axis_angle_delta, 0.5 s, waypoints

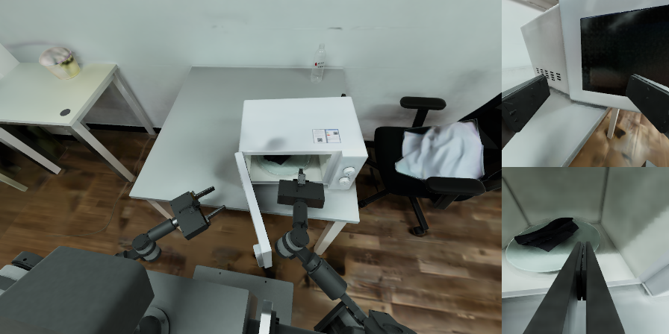R 616 -232 868, 94 2 -33, 2 -100 0, 0. L 457 73 874, 67 -75 0, -75 -67 0, 86. Base. Camera 129 -187 1642, 53 17 -83, 18 -98 -9

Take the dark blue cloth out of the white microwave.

right position: 10.6 0.0 -2.2; rotation: 0.00 0.27 -0.96 11.7
left position: 0.0 0.0 0.0; rotation: 0.80 -0.03 0.60 0.1
base: 0.0 0.0 0.0
